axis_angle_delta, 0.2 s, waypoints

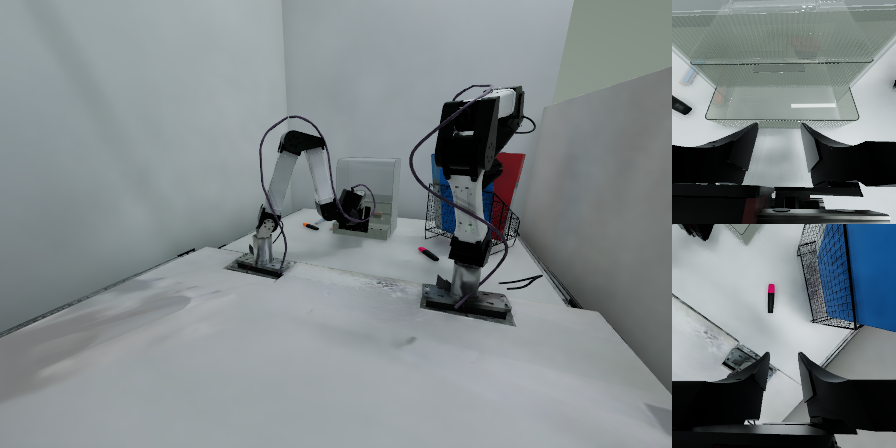R 194 -313 265, 50 34 -79, 65 -76 8, 43. L 337 80 59, 96 0 -27, 0 -100 -1, 66. Camera -700 -224 399, 89 34 -29, 36 -93 0

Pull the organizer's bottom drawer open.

right position: 0.8 1.2 -4.0; rotation: -0.50 0.45 -0.74 9.8; gripper: 4.3
left position: -4.5 0.4 -0.3; rotation: -0.43 -0.89 -0.14 0.6; gripper: 5.3
